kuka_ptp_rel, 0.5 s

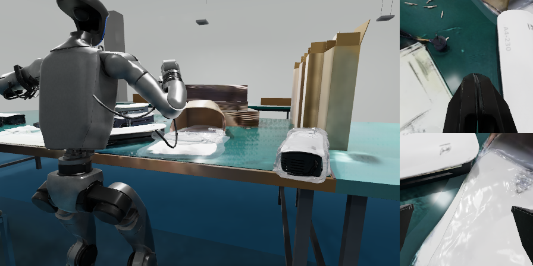R joints -24 -45 -28 -45 66 92 11, 259 -145 163, 61 48 -63, 61 -79 -1, 82. L joints 12 77 44 -26 -74 51 -23, 272 216 192, 71 -49 -51, -54 -84 5, 0. Camera -564 -562 222, 94 30 -18, 31 -95 1

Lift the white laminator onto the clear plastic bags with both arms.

R: PTP_REL {A1 -8.40, A2 0.34, A3 21.22, A4 0.88, A5 29.21, A6 -7.91, A7 -36.50}
L: PTP_REL {A1 -12.61, A2 1.17, A3 -27.18, A4 4.81, A5 5.20, A6 -16.71, A7 0.83}
